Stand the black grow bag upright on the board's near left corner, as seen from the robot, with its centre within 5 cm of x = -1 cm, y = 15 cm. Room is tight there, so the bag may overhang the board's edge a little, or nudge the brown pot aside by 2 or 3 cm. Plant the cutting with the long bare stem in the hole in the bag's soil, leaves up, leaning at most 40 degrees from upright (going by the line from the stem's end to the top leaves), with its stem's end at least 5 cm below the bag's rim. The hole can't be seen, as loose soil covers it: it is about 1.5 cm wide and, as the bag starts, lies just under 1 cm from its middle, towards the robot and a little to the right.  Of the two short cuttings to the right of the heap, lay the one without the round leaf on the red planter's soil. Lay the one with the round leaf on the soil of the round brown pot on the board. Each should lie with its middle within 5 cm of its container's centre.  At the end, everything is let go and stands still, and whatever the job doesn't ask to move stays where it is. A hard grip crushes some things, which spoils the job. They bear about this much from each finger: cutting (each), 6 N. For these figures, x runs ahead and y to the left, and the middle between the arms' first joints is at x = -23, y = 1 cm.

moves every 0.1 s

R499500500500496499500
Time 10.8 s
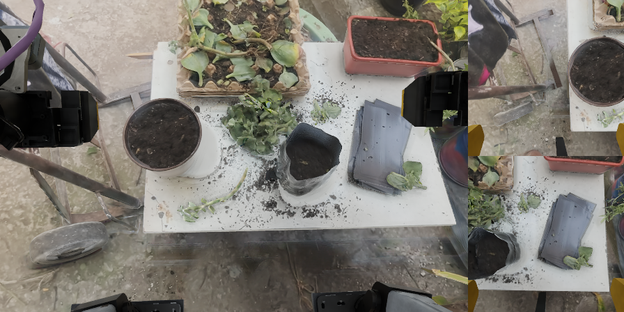C569 R577602308497588548600501505093 L442602301498588548600501502093

R499501500499492498500
R496502499499485497493
R494503499498479496493
R488505498498475496491
R482506496498472496495
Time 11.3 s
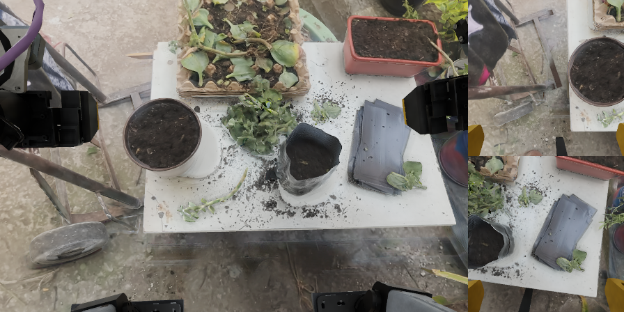C569 R577603309495589546597494522084 L442602301498588548600501502093

R477507495498471496493
R473511494497470497495
R468516493496469497492
R467520492495469497495
R465521492496470497493
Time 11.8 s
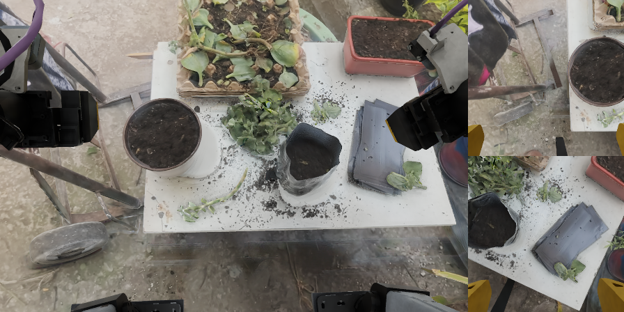C569 R569607308487591540584488553073 L442602301498588548600501502093

R464520493496470497495
R462521494497471497492
R461520495498471497495
R461523496499472497492
R461523497499472497495
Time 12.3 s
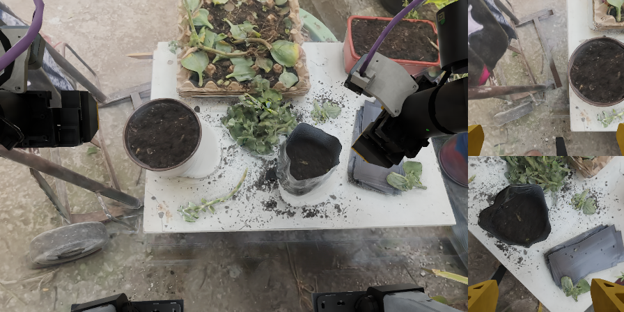C569 R555616304481594530559487580062 L442602301498588548600501502093

R462524498499473496492
R462524498499473496495
R462526498499474495492
R463527498499474495495
R464528498499474494493
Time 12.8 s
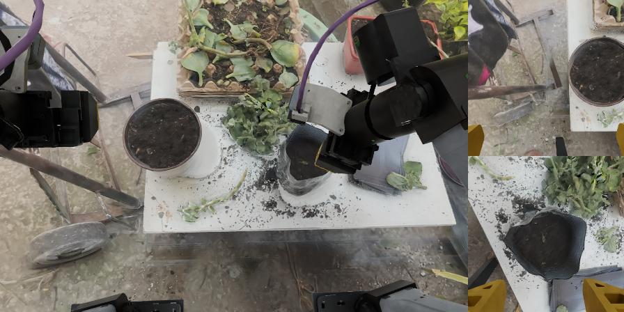C569 R540625303477595519528487595051 L442602301498588548600501502093

R465528498500474494495
R465528497500474494495
R466528497499474494500
R467528497499474494500
R469529496499474494500
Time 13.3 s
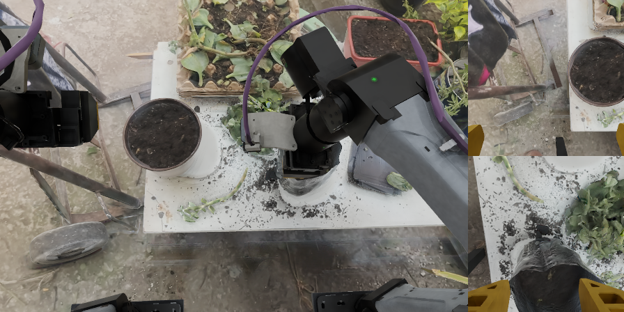C569 R526636301479597510495488599046 L442602301498588548600501502093

R471527495499473494500
R472527495498473494500
R474526495498473494500
R475524496499473494500
R483512499500480497500
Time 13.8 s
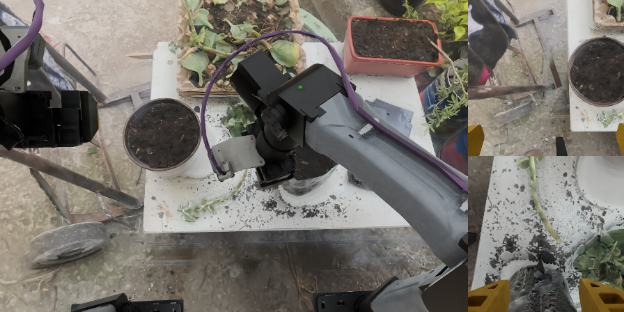C569 R516647299485599501463494593046 L442602301498588548600501502093

R484509500501480497500
R485507501501481497500
R486507499500482497500
R487509498499482496500
R491508499499483497500
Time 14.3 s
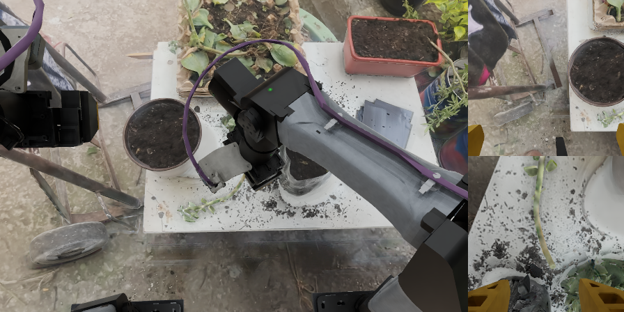C569 R511652299488599498445495583046 L442602301498588548600501502093

R492507499499483497500
R494506497499485497500
R494505497499485496500
R495505497498484496500
R496506497498483496500
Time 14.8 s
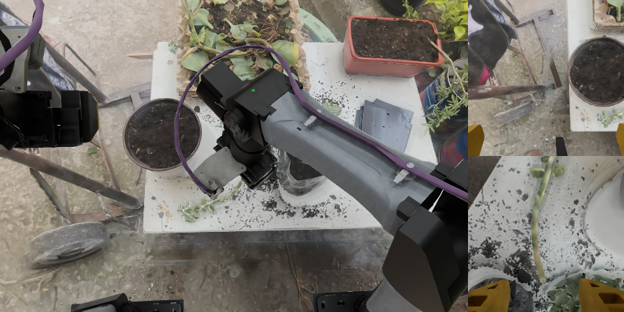C569 R509655300491600497432496573046 L442602301498588548600501502093

R498506495497485495500
R500504494497489496500
R500500494497493497500
R502499494497496497500
R502499494497497497500
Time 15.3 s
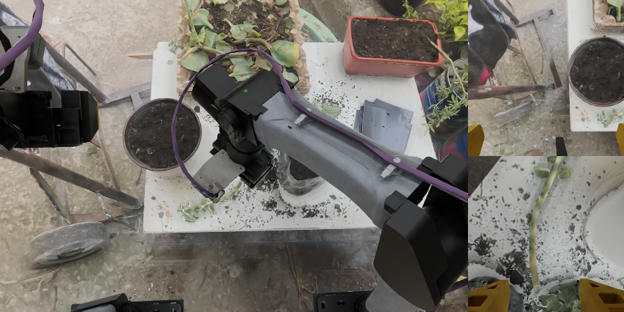C569 R508656300493600497425497566046 L442602301498588548600501502093

R502499494497497497500
R502499494497498497500
R503499494497498497500
R503500494497499497500
R503500495
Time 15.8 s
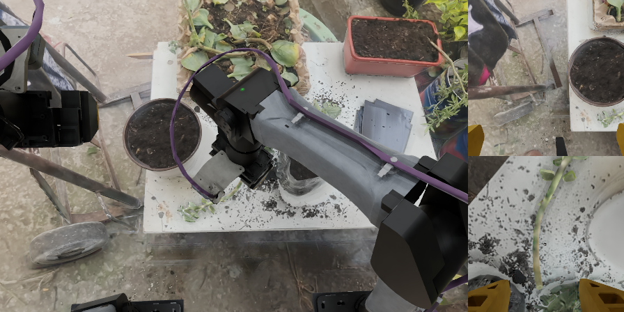C569 R508656299495600495424500565046 L442602301498588548600501502093

R502500497
hold
hold
hold
hold
R497509497501500501490
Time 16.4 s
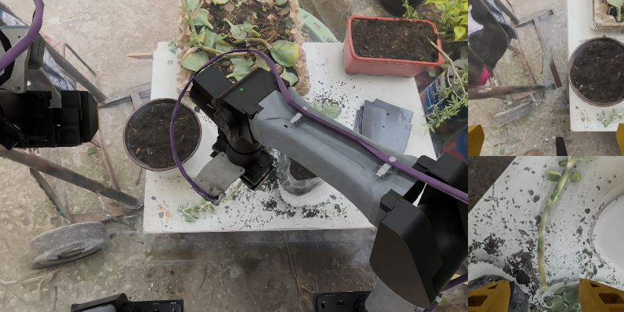C569 R509656298496600493424501565044 L442602301498588548600501502093

R494518493501501502490
R494528492501501502483
R494533494501502502488
R493529499502503503493
R493526502502504504500
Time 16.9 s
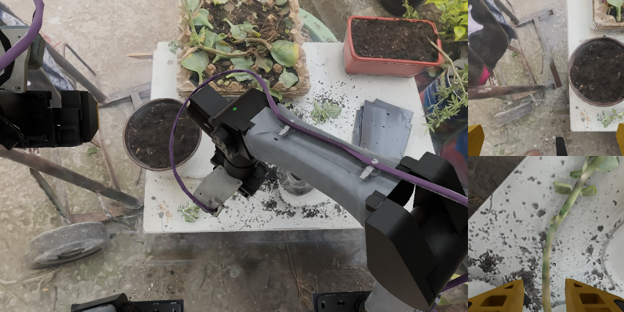C569 R508664295497600493422502563026 L442602301498588548600501502093

R494524501502503503500
R495522501501503503500
R495519500501503502500
R496518500500503502500
R497517499500503502500
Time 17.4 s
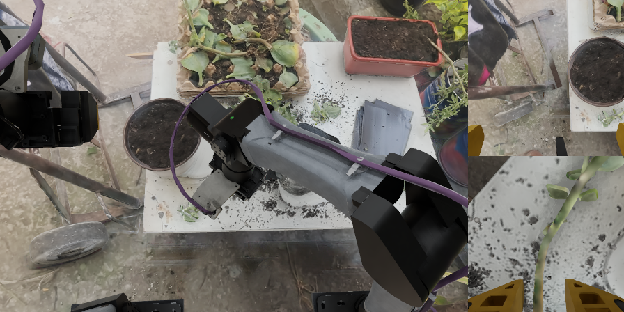C569 R507669296496600494422500563025 L442602301498588548600501502093

R498517498500503502500
R498517498500503501500
R498514498500503501500
R498512498500503501500
R499510498500503501500
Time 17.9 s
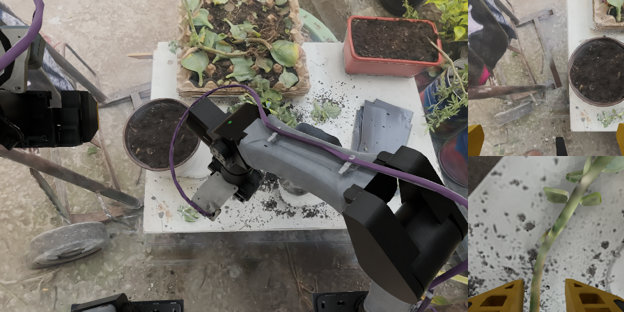C569 R506672296495600495422500563025 L442602301498588548600501502093

R500509498500503501500
R500508498499503501500
R501508498499503501500
R500506498499503501500
R499504499
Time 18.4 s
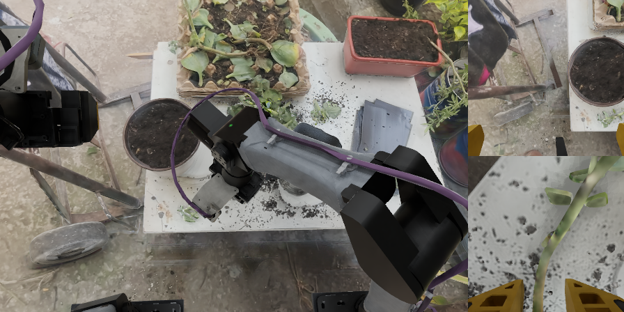C569 R507674295495600495424500564025 L442602301498588548600501502093

R499502500
hold
hold
hold
hold
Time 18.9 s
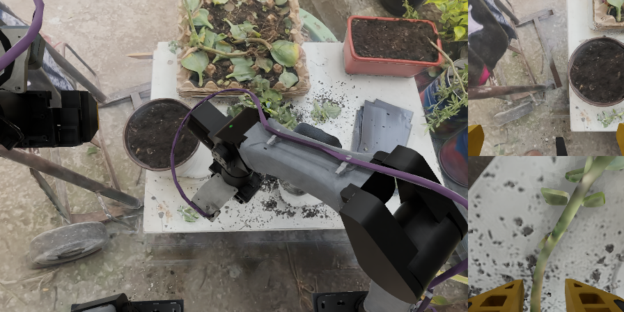C569 R506674295495600495424499565025 L442602301498588548600501502093

R500500499499500500481
R500500499499500500481
R500500499500500500491
hold
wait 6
R500492500 L501500500502502497494
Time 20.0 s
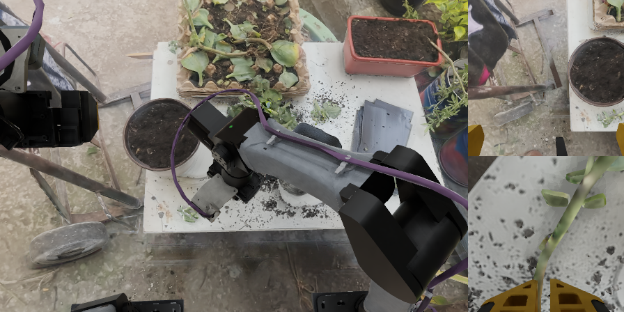C569 R506674295494600495424499565004 L442602301498588548600501502092

R500484500 L502501499504503495494
R500473500497501504500 L507503497509506489486
R499461500494503508500 L513503494513509485489
R496451500492505515500 L522500490518512483483
R495444501490507520500 L530497489521514482488
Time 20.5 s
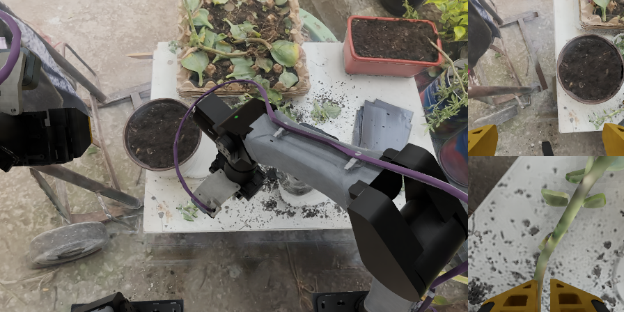C569 R507669294489599487428501569004 L443608297512584553599486499070

R494441498489508522500 L537500487522516481483
R492440495488507524500 L540501487523516481489
R491441493487507524500 L543503486523516481483
R491441491487507524500 L544502485523515481489
R491450493491504519500 L533496491519512486494
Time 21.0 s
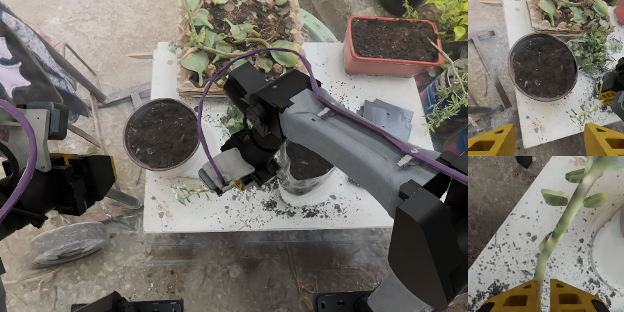C569 R506656294464590475438497578004 L456615289537567564592466482046

R491450493492504520500 L533496491518511486488
R492449493491505521500 L535498490518511485488
R494453495493504518500 L531501490515510487494
R494450495493505520500 L534499488516510485495
R492448494492506521500 L538498489517511483495
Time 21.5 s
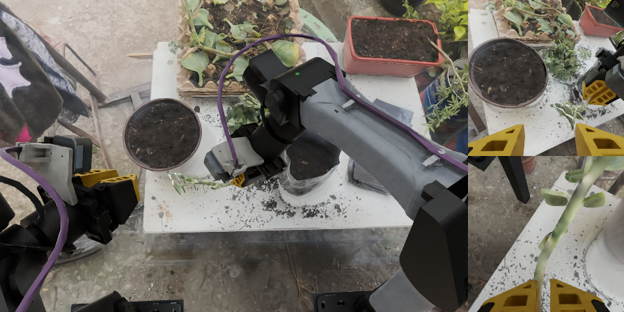C569 R505647293447578467445498583004 L466620285551550570585458468031

R493454494494505518500 L532499490513510485500
R494454494493506519500 L533495490514510484500
R495456493492506520500 L531492494515509484500
R496461494492506518500 L528497494512509485500
R497465493491506517500 L525492496512508485500
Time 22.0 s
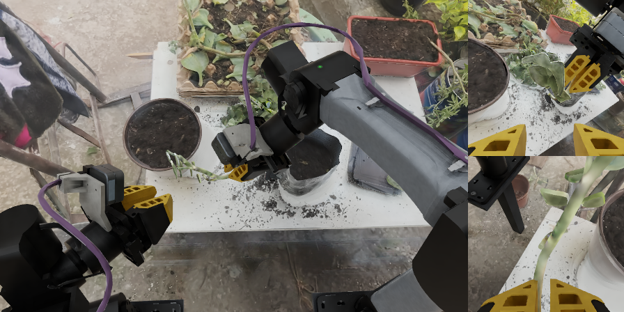C569 R503637292431563465452496588004 L478625281565531570574451454030

R497469492491505516500 L521487499513507486500
R498471493492505516500 L521490499512507487500
R498472495495505515500 L517489499511506489500
R498473497496505514500 L512486502511504490500
R497474498498504514500 L509486504511503491500
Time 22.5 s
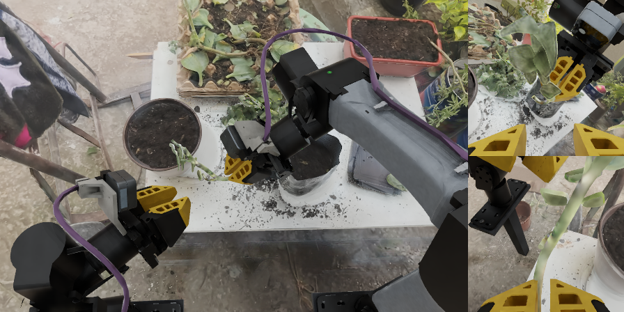C569 R503634290422550462458502591004 L485626280574515566562446443030

R497476500498504514500 L509487504510502492500
R497478500498504514500 L509487504511502492500
R498478501499504514500 L509487504511502492500
R498477501500504512500 L506487503510501493500
R498477501502503510500 L503486502509500495500
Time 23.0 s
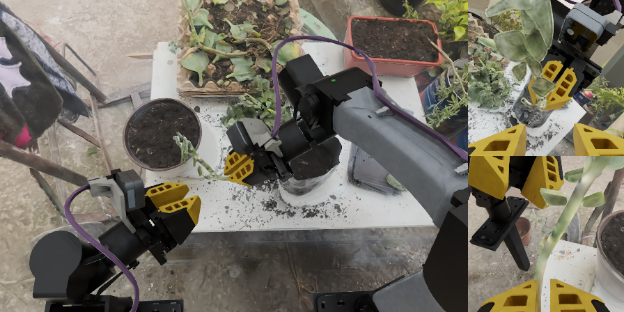C569 R503633290417541463462506592004 L489626281578505562554445437030

R498478501503502508500 L500486502507499497500
R499480501504501507500 L500490501505499498500
R499482501504501506500 L500493501504500499500
R500483500504500506500 L500495501503500499500
R500485500504500505500 L500497501
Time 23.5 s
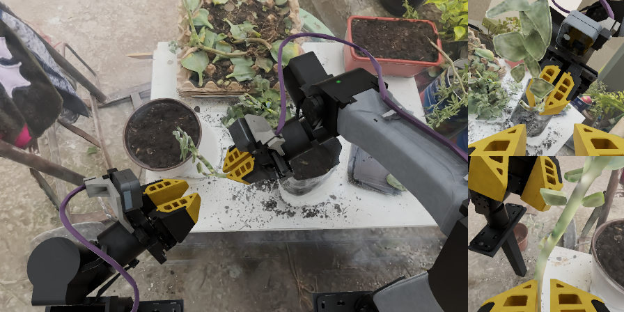C569 R502630290414538465463503593004 L489623282578500563553447434030

R500490500502500504500
R500495501
R500498501
hold
hold
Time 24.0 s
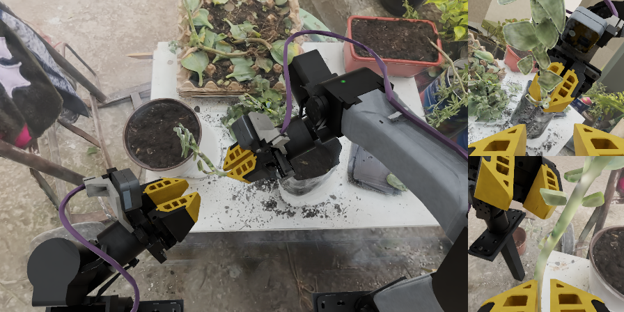C569 R503628290413535465463501593004 L489623282578499563553447434030

hold
hold
L508502506499499500500
L515502512
L518503516
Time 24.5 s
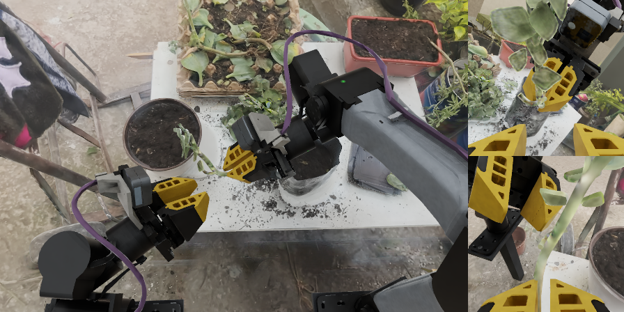C569 R503628290413535465463500593004 L493625283580502560551445434030

L511500519502494500500
L503494516504492500500
L502489513506493499500
L502488511506495499500
L504490510505497499500
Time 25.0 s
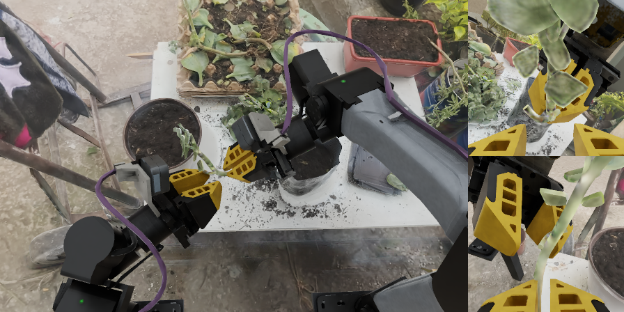C569 R502628290413535465463500593004 L497627287578504562553444436030

L505490509505497499500
L505488508505498499500
L505487508505498499500
L503486508505498499500
L502484506506498499500
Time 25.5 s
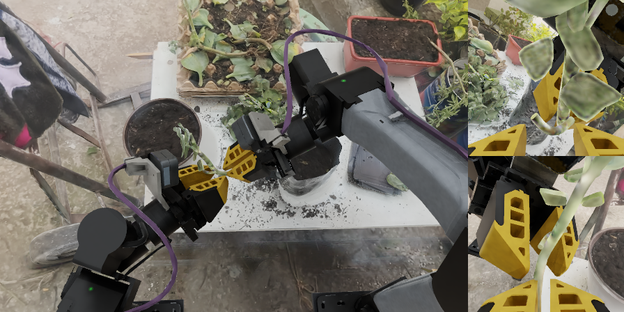C569 R502628290413535465463500593004 L499629290577505563555444438030

L501482503507498498500
L500481502507499498500
L500482502506499498500
L500484502505499499500
L500485502505499499500
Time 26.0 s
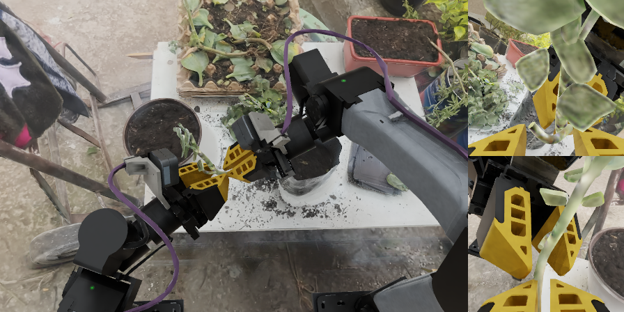C569 R503628290413535465463500593004 L499628290577503564555445437030

L500487501504500499500
L500491501503500499500
L500495500
L500498500
hold
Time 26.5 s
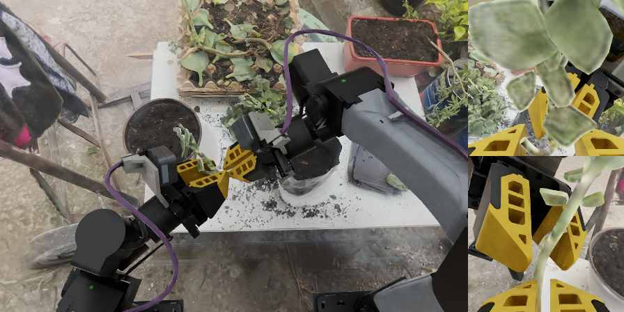C569 R503628290413535465463500593004 L499625291576501565555446436030

hold
hold
hold
hold
L500501500500500500476
L500501500500500500476
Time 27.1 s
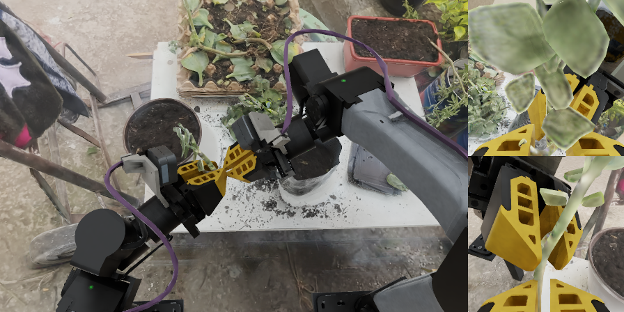C569 R503628290413535465463500593004 L499625291577500564554446436011

L500501500500500500489
hold
hold
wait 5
R500501500500500499536
R500501500500500499536
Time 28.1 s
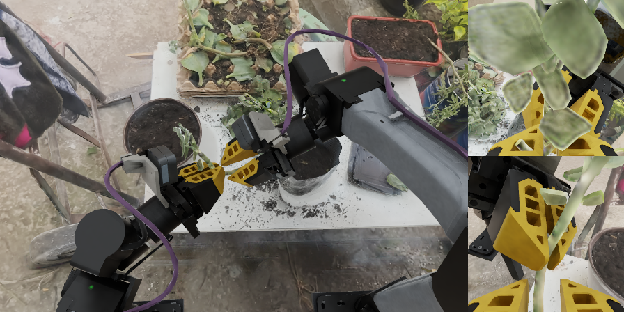C569 R503628290413536465463500593028 L499625291576500565555446436004

R500501500500500499521
hold
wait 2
R508497504
R517494507
R526492510503500496500 L498501497500500504500
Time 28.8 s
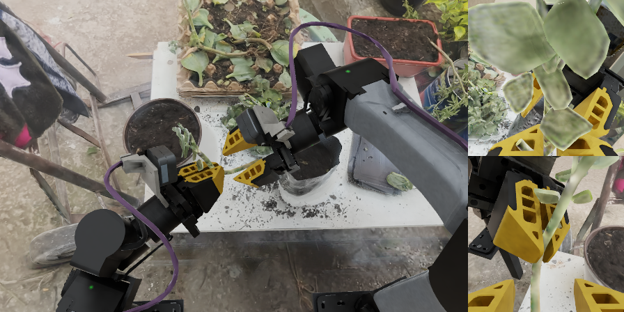C569 R505626293413536467464500593039 L499625291576500565555446436004

R531492507505500491500 L495501495500500508500
R530497502507499485500 L487502494499498515500
R529501499509498480500 L479500493499496521500
R530507498510498476500 L471502494498494525500
R533508498511499474500 L468510493495494527500
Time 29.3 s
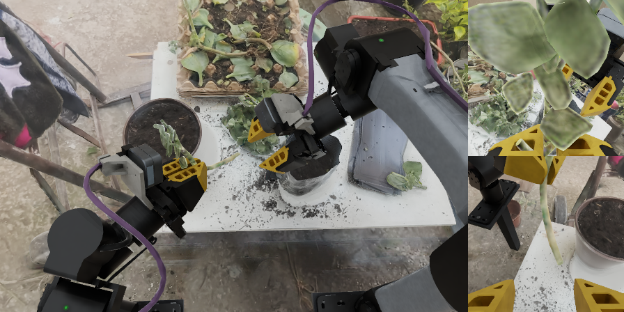C569 R515626297422555471465498593039 L491619291569508572569460439004

R537508499513499474500 L465517494490493527500
R540507500515500474500 L463518493488492526500
R540506500515500474500 L462515493487493524500
R539506501515499475500 L461513494487493522500
R531504500512499480500 L473514493488497516500
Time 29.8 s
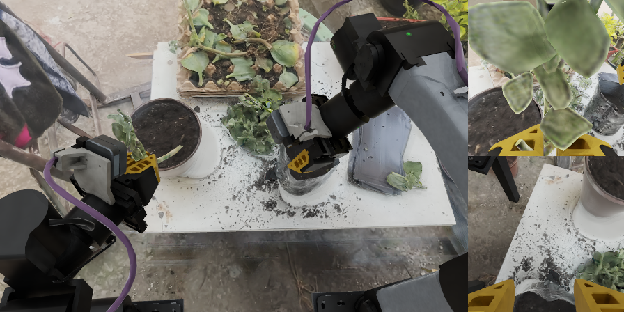C569 R527630299442579481464496593039 L472617292547530583588480457004

R529505501512499482500 L475514493487498513500
R529505501512500482500 L473510494488498512500
R527504501512500483500 L471504496489497511500
R527506501513500482500 L470501498489498510500
R526509502512500481500 L471501497489501509500
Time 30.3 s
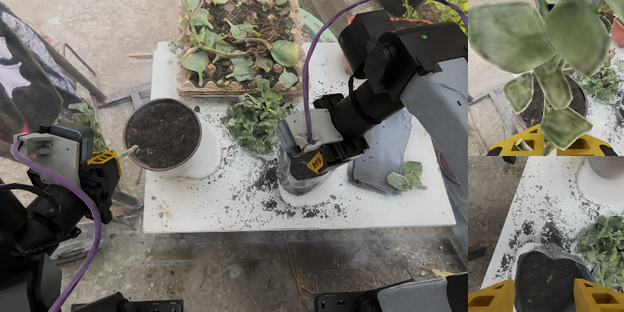C569 R536632300459591489462494592039 L457617294531545584595490471004

R524511502512500482500 L472500498490501508500
R522511503512501482500 L472500498490504506500
R519511503513501481500 L474499498490506505500
R516510503513501482500 L476497499491507504500
R513508504513501483500 L481498498491510503500
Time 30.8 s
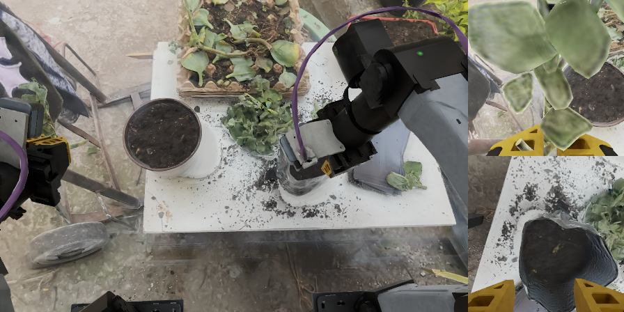C569 R542636300479598498460493591039 L439616298521558579597498476004

R512507505512502485500 L487499497492512501500
R510505505512502487500 L492497495494513500500
R508504504511502489500 L497498495495513498500
R507502503510502491500 L502499494495512497500
R506501503509502492500 L504499494496510496500
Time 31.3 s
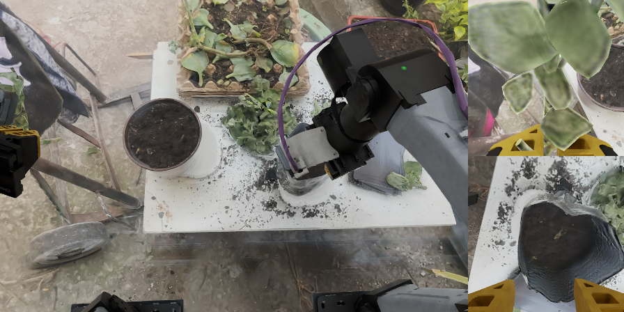C569 R544638301493600505458492591039 L430614300523564573595503468004

R505500503508502495500 L508499493497508495500
R504500502507502496500 L509499493497509494500
R503499502506502498500 L508498493497511493500
R502499501506501498500 L506498495497513493500
R501498501505501499500 L506499494496514493500
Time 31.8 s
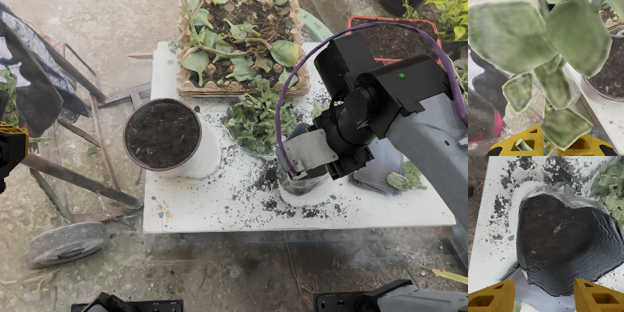C569 R545639301496599509459490591039 L426614301527566570591506460004

R501499502503500500500 L510498493497514493500
L513497492497511492500
L516498491498508491500
L517498491498505490500
L516498492498504490500
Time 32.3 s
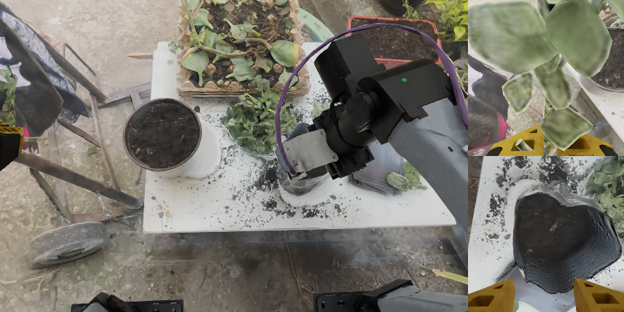C569 R545638302496599512459488591039 L425614301531568567588507452004

L515498493498503490500
L514498493498503490500
L513498493498502491500
L511499494498501492500
L509500495498501494500
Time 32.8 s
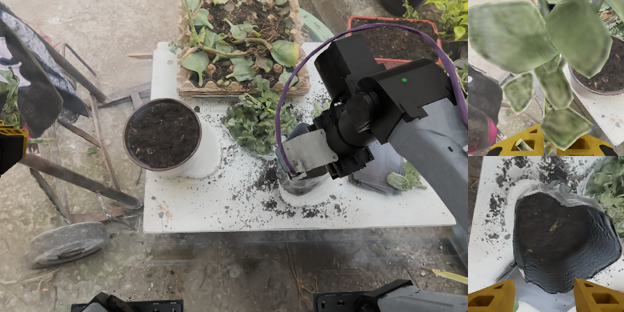C569 R545638302496599512459488591039 L428613300537565566587502450004

L505500496498500496500
L503501498
hold
hold
hold
R500509494496500498500
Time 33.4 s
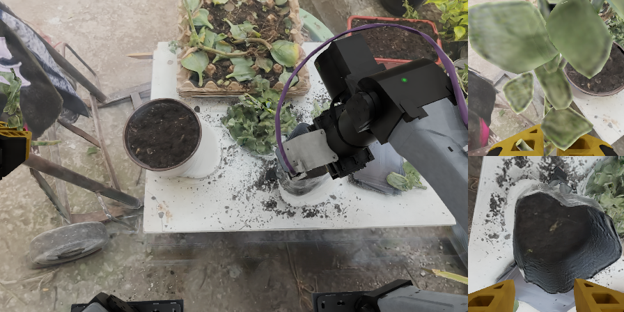C569 R545638301496599512459488590039 L429613299539565565586499450004

R501517489493501497500
R501527486491501496500
R501530487492501496500
R499529491493502497500
R497522496496502498500
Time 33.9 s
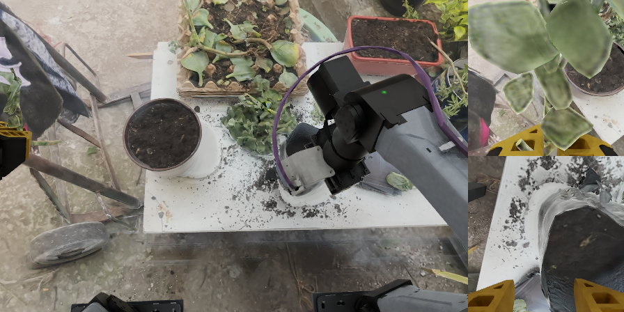C569 R547647296500600502459499591039 L429613299539565565586499450004

R497518501498502499500
R496517502
R496516502
R497515502
R496513502
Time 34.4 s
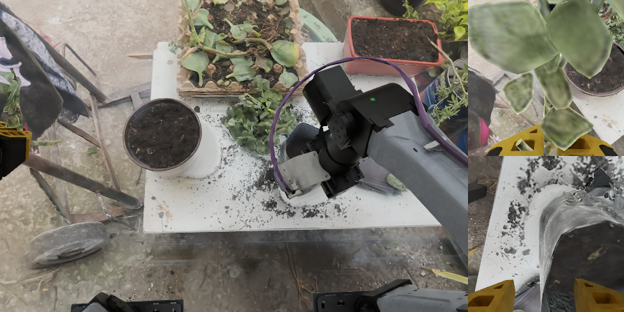C569 R547653296501600501459500591039 L429613299539565565587498450004

R496512502
R497513502
R497511501
R497509501
R497505501
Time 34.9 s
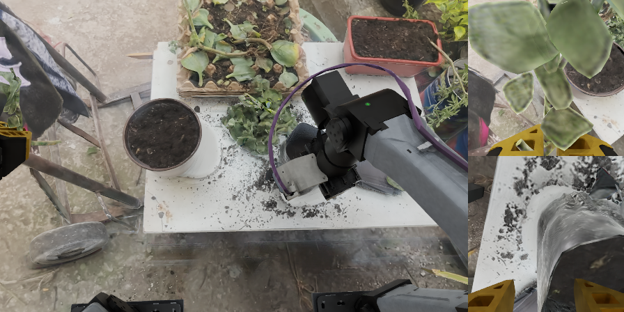C569 R547655296501600501459499591039 L429613299539565565587498450004

R497504501
R497504500
R498504500
R498503500
R499502500
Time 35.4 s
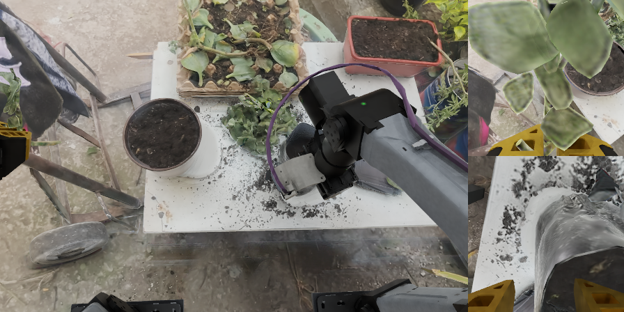C569 R546656296501600500460500591039 L429614299539565565587498450004

hold
hold
hold
hold
R500500500500500500461
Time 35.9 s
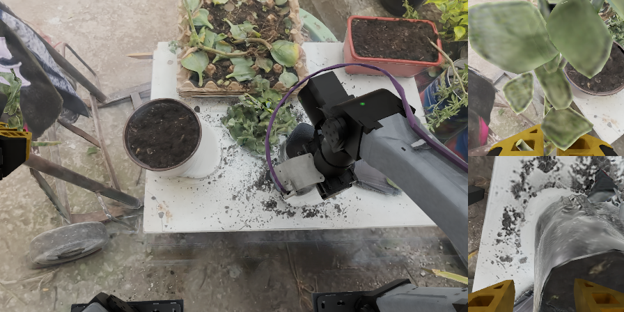C569 R546656296501600500460500592029 L429614299539566565587498450004

R500500500500500500461
R500500500500500500482
R500500500501500500495
R500500500501500500495
R500500500500500500495
R500492500
R500485500
R496469498501499500495
R491452496
